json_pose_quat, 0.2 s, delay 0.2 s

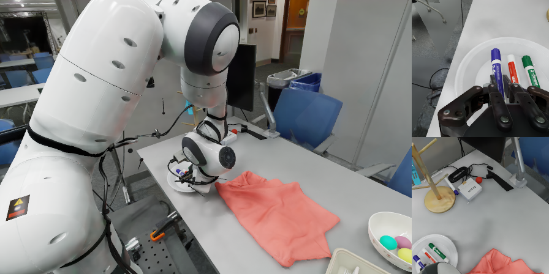R 355 331 46, -12 74 -66, 99 17 0, 17. Camera 93 -329 639, 43 75 -49, 85 -53 -6
{"arm": {"position": [0.355, 0.331, 0.046], "rotation": [0.312, -0.588, -0.698, -0.265], "gripper": 0.017}}

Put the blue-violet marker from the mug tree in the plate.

{"arm": {"position": [0.356, 0.329, 0.029], "rotation": [0.309, -0.590, -0.698, -0.263], "gripper": 0.000}}
